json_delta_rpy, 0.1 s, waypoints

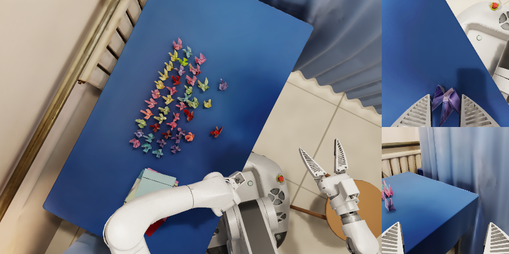R 336 -249 210, 93 2 -38, 3 -100 0, 119. L 262 128 55, 0 0 -100, -94 -34 0, 41. Camera 444 184 1269, 5 0 -100, -21 -98 -1

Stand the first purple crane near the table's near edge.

{"left": {"position": {"x": -0.3, "y": -0.9, "z": -4.0}, "rotation": {"roll": -0.1, "pitch": -0.1, "yaw": 0.3}}}
